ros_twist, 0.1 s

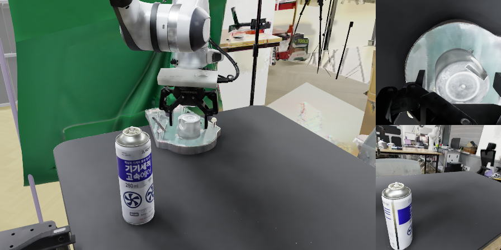R 507 531 47, 0 0 -100, -87 50 0, 87. Camera 220 -231 442, 31 84 -43, 94 -35 0

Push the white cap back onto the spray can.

twist: {linear: {x: 0.015, y: 0.011, z: -0.002}, angular: {x: 0.02, y: -0.03, z: 0.05}}
gripper: {position: 0.084}
